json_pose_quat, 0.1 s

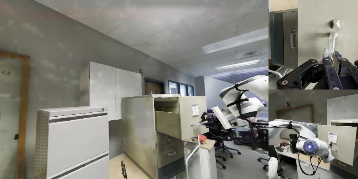R 343 -394 534, 89 2 -45, 45 -10 89, 12. Camera 53 510 729, 74 -67 10, -67 -74 -3
{"arm": {"position": [0.343, -0.394, 0.534], "rotation": [0.345, 0.628, 0.577, 0.393], "gripper": 0.012}}

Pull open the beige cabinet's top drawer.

{"arm": {"position": [0.289, -0.380, 0.534], "rotation": [0.346, 0.629, 0.574, 0.394], "gripper": 0.004}}
